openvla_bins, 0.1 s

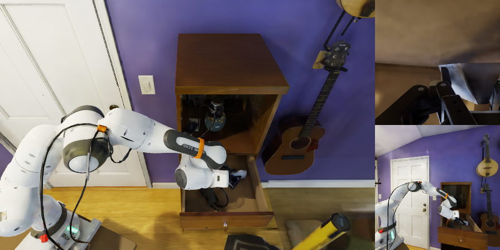R 227 231 980, 73 11 67, -46 -65 61, 34. Camera 401, 0 -69 -72

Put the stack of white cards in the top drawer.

128 128 128 128 128 128 1
